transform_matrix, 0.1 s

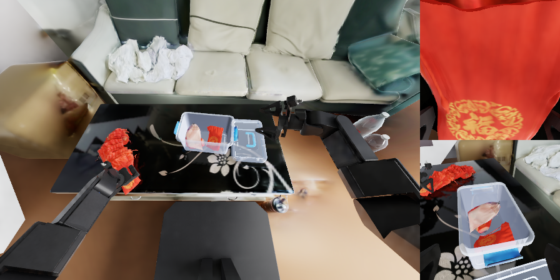R 543 -166 289, 31 91 -29, 95 -33 0, 99. L 376 436 23, 20 5 -98, 67 -73 10, 98. Base. Camera 217 27 696, 50 1 -86, 0 -100 -1
right matrix: 0.097 0.945 0.312 0.543 0.272 -0.327 0.905 -0.166 0.957 -0.003 -0.289 0.289; gripper: 0.099
left matrix: 0.712 0.672 0.203 0.376 0.679 -0.733 0.049 0.436 0.182 0.103 -0.978 0.023; gripper: 0.098
base: 0.000 0.000 0.000

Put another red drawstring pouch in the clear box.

right matrix: 0.098 0.945 0.312 0.543 0.272 -0.327 0.905 -0.166 0.957 -0.004 -0.289 0.289
left matrix: 0.712 0.673 0.199 0.375 0.679 -0.732 0.048 0.435 0.178 0.101 -0.979 0.019; gripper: 0.100
